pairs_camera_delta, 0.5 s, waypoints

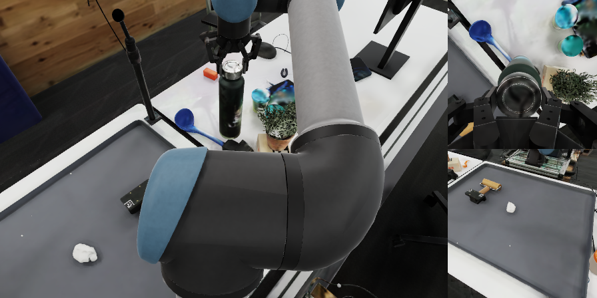R 22 -212 752, -1 60 80, 99 -12 9, 53. Camera 812, 0 -59 -81

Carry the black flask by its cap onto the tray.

position x=-111 y=+131 z=-79 rotation rx=+0.5 ry=+0.3 rz=+0.2 grip=-40
